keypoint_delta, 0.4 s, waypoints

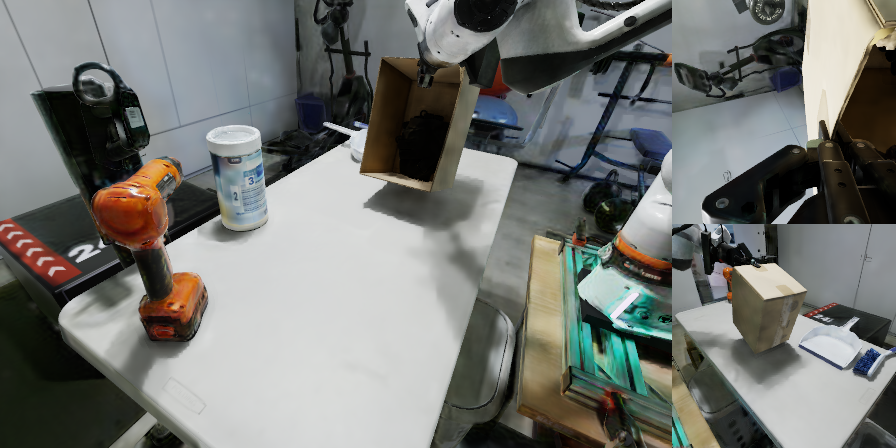R 196 97 793, 5 32 95, -15 94 -31, 5. Camera 439, 2 56 83, 100 -3 0

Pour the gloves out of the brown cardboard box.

R514565515527416501536410517
